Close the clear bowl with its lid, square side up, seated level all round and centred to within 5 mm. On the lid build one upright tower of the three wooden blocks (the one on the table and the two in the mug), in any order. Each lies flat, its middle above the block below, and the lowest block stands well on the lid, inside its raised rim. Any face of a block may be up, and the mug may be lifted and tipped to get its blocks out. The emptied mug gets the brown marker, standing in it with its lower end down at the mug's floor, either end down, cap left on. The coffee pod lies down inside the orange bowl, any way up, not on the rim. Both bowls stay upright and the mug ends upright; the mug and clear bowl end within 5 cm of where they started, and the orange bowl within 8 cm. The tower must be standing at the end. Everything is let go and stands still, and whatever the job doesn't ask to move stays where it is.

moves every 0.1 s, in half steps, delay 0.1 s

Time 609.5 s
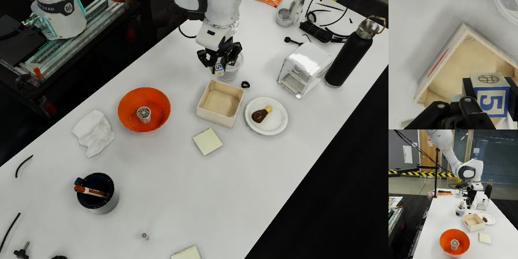C563 R523687406503600500596497527030e429558444

R546468639500494506490
R542478617500496506490
R526492576500500506490
R515504543500502506490
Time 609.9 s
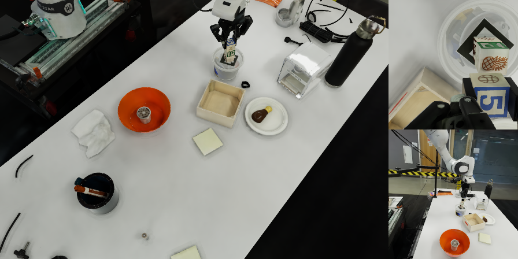C563 R533685428503600500594497533030e431557451

R505506515501504508490
R500500500500504506490
R499492498500504506490
R497486497499504504490
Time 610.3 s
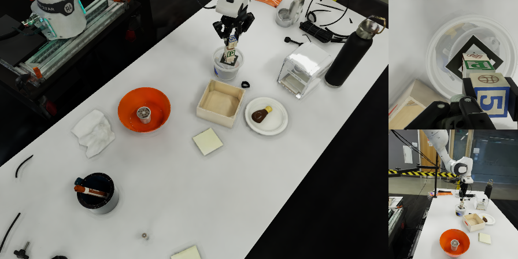C563 R534687432502600500594498534030e433559452

R497484497499504504490
R495484498499504504490
R495486498499504504490
R496488499
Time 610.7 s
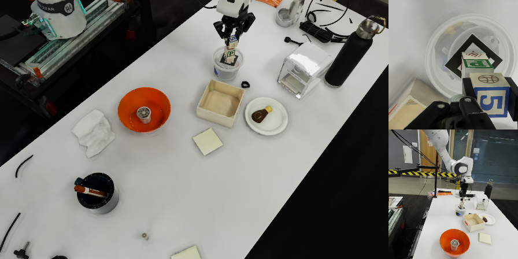C563 R534687432502600500594498533030e434559452

R494492500
R494494502
R494496502
R496496501
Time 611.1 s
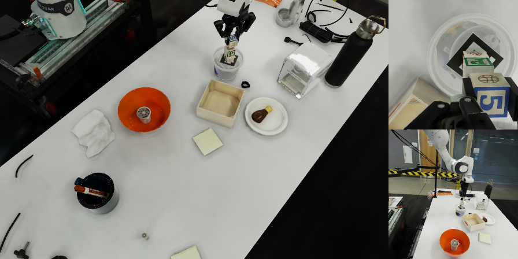C563 R534686432500600500595500532030e434559452

R496498501
R496498501
R496500499
R496502499
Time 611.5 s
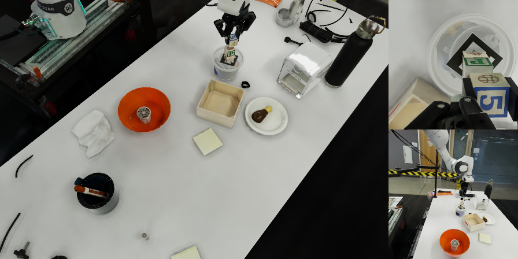C563 R534685432500600500595500532030e433559452

R496502499
R496502501
hold
hold
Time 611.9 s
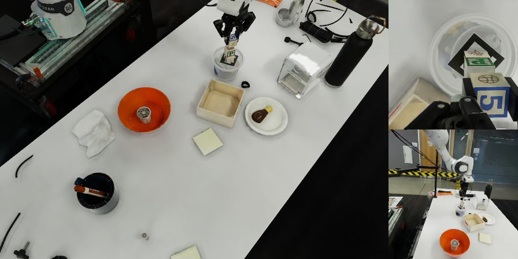C563 R534686432500600500595500532030e433559452

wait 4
R502510499
R499520498
R501526497
R504530499
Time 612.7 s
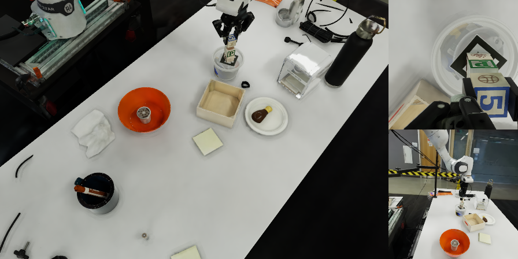C563 R533686432499600500595500532030e433559452

R508524497
R510520499
R512516498
R512514498
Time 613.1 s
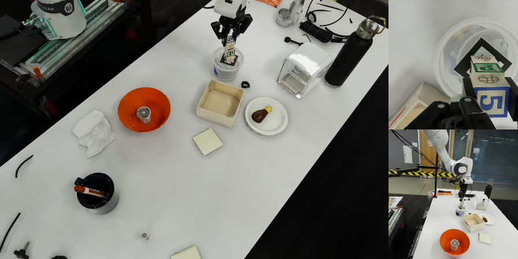C563 R532688432499600500595501532030e434559452

R512512498
R512512498
R510508499
R508504497
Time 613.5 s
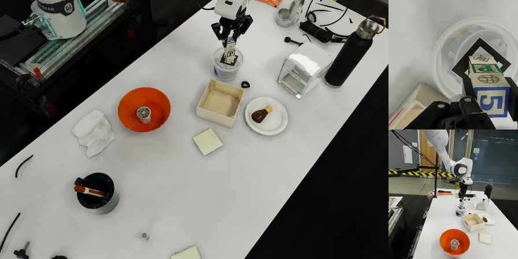C563 R533689432500600500595500532030e434559452

R508500497
R508498497
R506498498
hold
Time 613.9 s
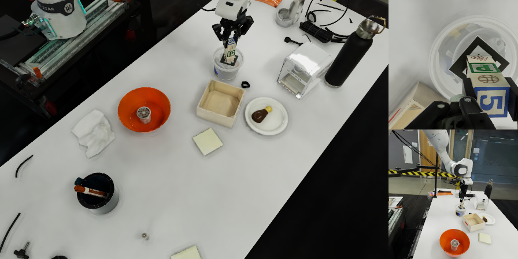C563 R533690432501600500595499532030e435560451

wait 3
R496498501
hold
R496498501
R496498501
R496498501
hold
hold
R498498501501500502519
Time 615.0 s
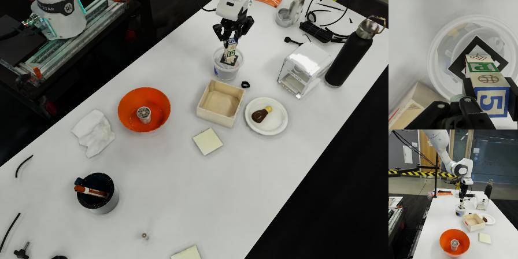C563 R534690432500600500595500532030e435560451

R498498501501500502519
R500498500500500500519
R500498500500500500511
hold
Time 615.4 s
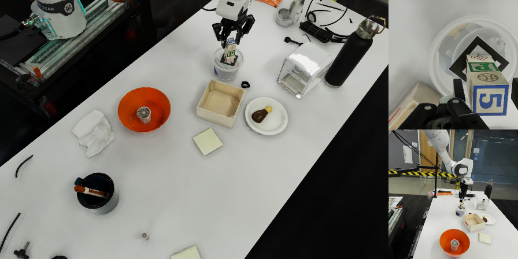C563 R534690432500600500595500532048e435560451

hold
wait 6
R500478500
R502458499
R502428499500500500510
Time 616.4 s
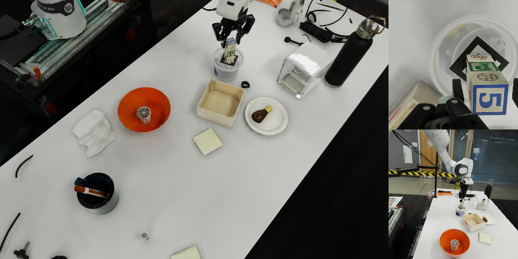C563 R534689431500600500595500532048e434560452

R503408501500500500510
R499398503500500500525
R498396505502500499516
R496420508502500499521
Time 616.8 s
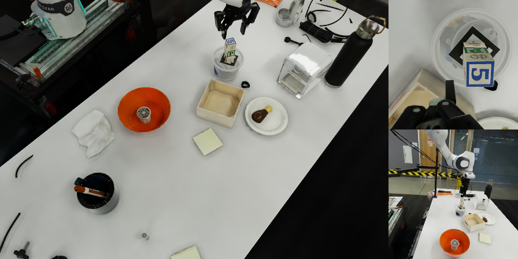C563 R534676430499600499595501532065e431556453

R497442510504500499511
R498472511504500499505
R499492511
R499502511
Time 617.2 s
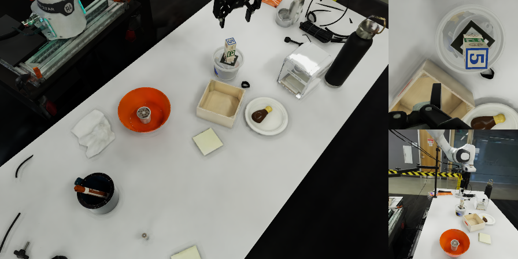C563 R534667430499600498595501532081e426553455

R501504510
R501504510
R501504510
R501504508
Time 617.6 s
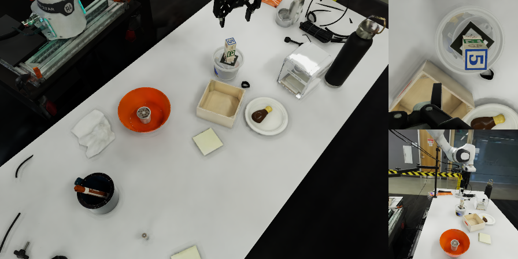C563 R534666431499600499595501532080e426553455

R499504504
R498504501
R499504498
R499504498
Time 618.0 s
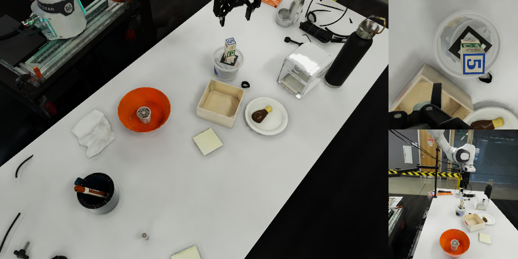C563 R534667432500600500595501531080e426553455

hold
hold
hold
hold
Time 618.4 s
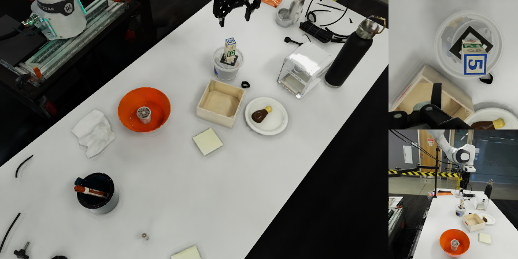C563 R534667432499600500595501532080e426553454

hold
hold
hold
hold
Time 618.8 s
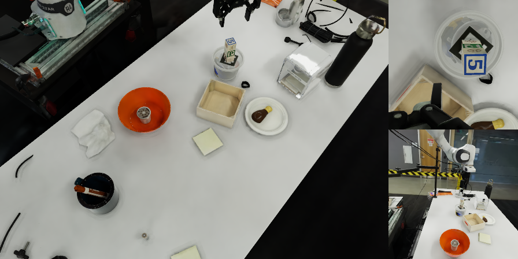C563 R534667432499600500595501532080e426553454

hold
hold
hold
hold
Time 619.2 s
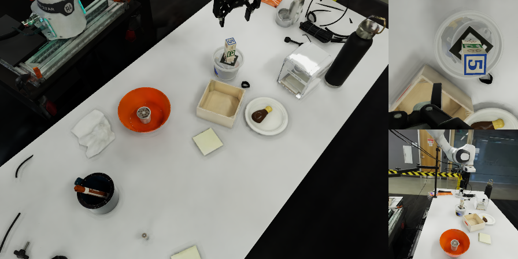C563 R534667432499600500595501532080e426553454

hold
hold
hold
hold
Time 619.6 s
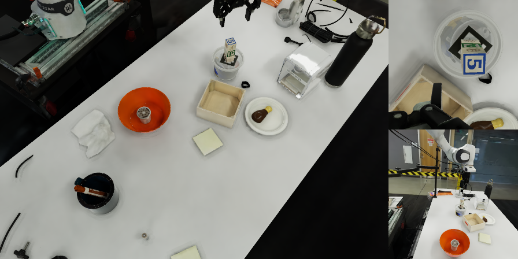C563 R534667432500600500595500532080e426553454

done
